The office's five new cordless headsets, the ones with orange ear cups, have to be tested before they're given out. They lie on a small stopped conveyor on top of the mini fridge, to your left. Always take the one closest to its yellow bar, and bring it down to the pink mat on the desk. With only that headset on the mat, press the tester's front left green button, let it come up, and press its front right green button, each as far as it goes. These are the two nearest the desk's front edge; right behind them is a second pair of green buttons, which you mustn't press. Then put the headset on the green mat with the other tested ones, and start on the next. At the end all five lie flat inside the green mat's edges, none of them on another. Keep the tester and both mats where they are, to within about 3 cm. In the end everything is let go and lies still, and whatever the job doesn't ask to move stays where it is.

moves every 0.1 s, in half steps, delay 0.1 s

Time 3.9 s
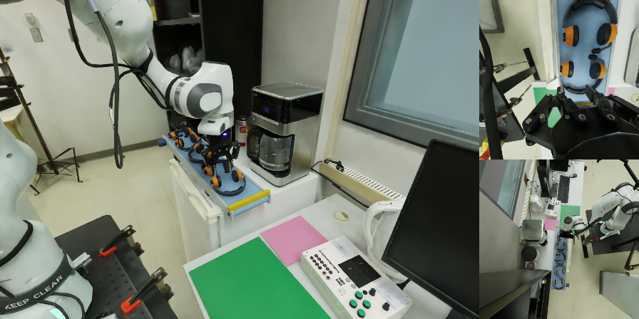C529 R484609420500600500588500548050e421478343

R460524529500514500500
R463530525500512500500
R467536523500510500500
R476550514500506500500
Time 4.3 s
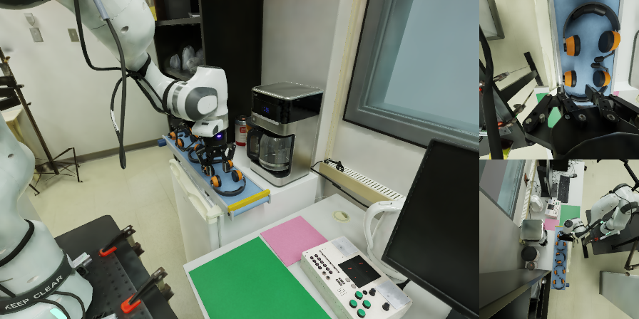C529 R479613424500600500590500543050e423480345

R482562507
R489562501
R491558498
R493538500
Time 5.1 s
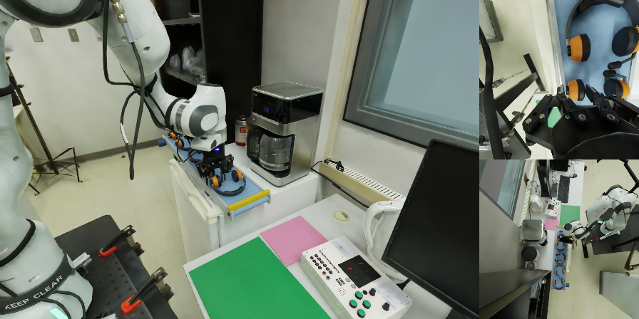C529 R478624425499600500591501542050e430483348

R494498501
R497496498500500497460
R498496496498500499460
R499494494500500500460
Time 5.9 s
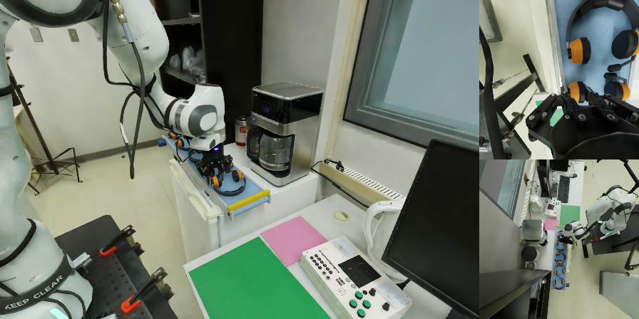C529 R477624425500600500591500542036e428483348

R500420493
R525402481500482500490
R546396470499462502490
R576420457499434504490
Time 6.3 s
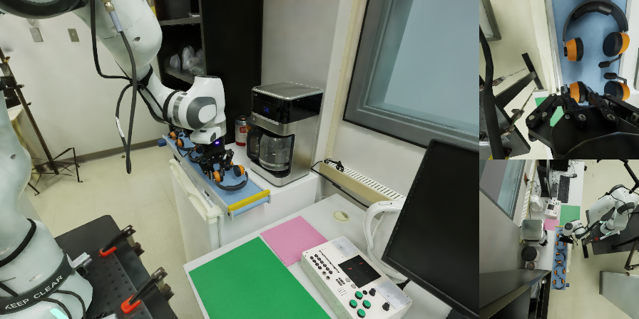C529 R481615424502600500588498547036e425481346

R595452452498416506490
R606478451500404507490
R611496454500398510490
R615502459500394510490
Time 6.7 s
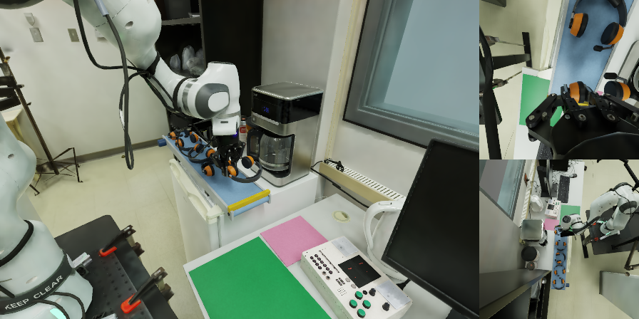C529 R496608415504600499561498580036e425480342

R616506464500392510490
R620506466500392507490
R622506466500390507490
R624506464498390506490
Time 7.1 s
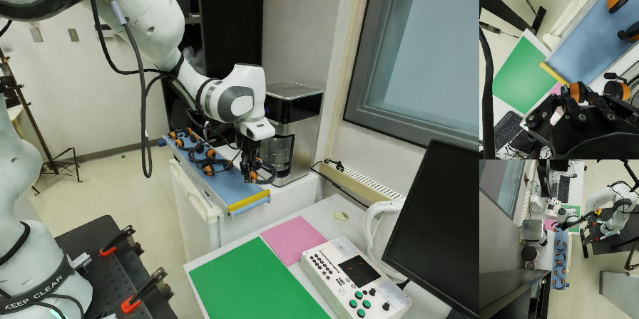C529 R512609408503600500512500599036e434483340

R625506462500390507490
R626506464500392507490
R626504464500392507490
R628504465501392506490
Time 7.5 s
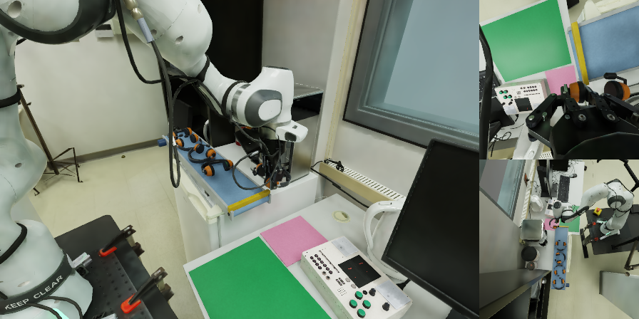C529 R529610400503600498460503592036e443489338

R627504466502390507490
R624514470502390507490
R623524471501392508490
R605558485504420508490
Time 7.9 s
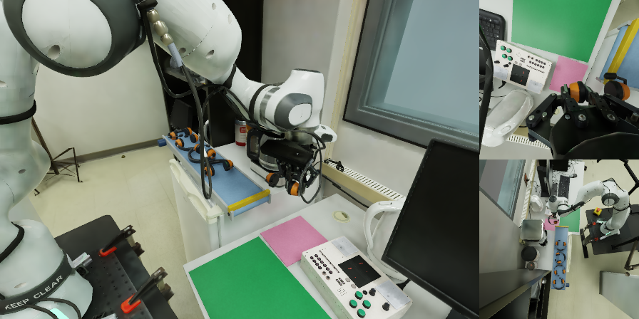C529 R548612393503600498416504554036e454498336

R585586498504448508490
R557590511505472506490
R536580515505486506490
R528548516505492504490
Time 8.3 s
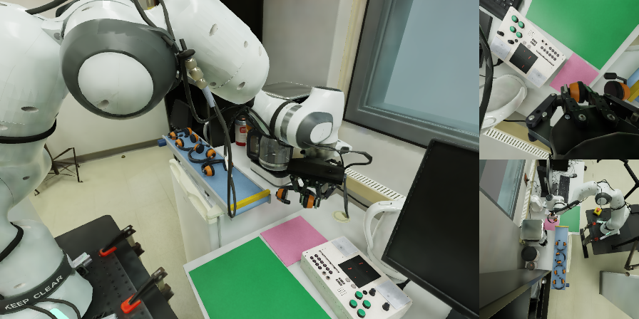C529 R554625392500600499409501541036e462507335

R525518514504494501490
R523498510503494500490
R520492507503494500490
R516492505
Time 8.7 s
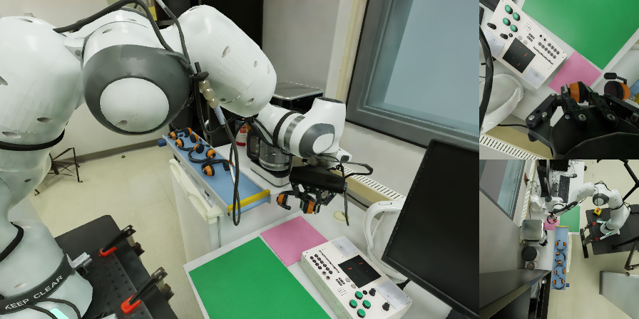C529 R555627393501600499409501541036e464510336

R513494503
R510498500
R506500499
hold
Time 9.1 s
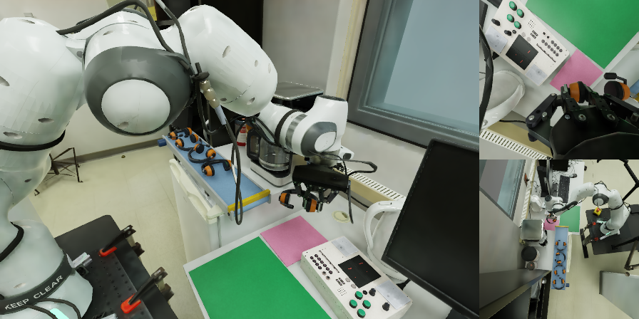C529 R557626393501600500408501539036e465511336

hold
hold
R496498502
R495498504
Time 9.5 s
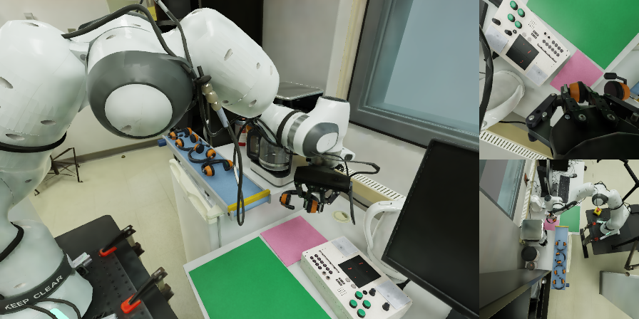C529 R558626393501600500408501538036e465512336

R495498504
R495498504
R496498505
R495498504
R496498502
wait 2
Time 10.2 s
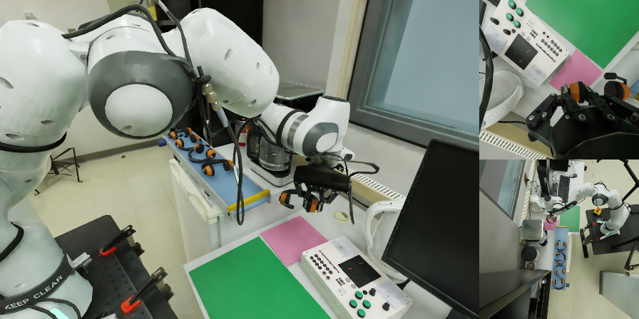C529 R557626394500600500408500539036e465512336

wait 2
R500520500
R502540504
R504584511
R512622517
R520650523
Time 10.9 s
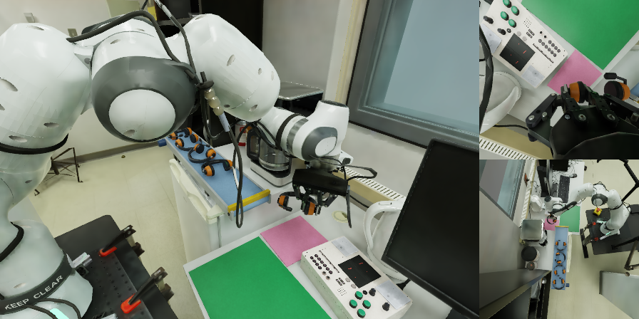C529 R555633394498600500408498539036e467516337

R529664528499500494490
R532648524499498492490
R534624518499498492490
R533600513497498490490
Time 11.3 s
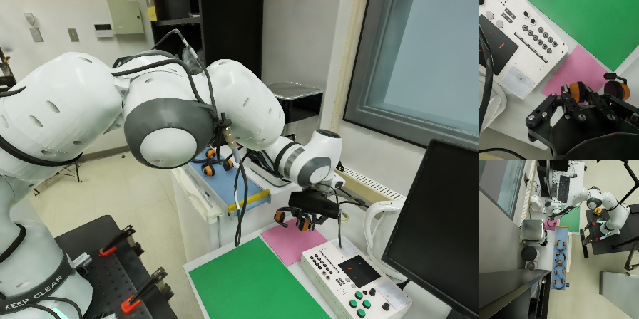C529 R555654397496600501408496539036e472527340

R534584506497498490490
R532570504497498490490
R529562502497498490490
R526544502497498490490
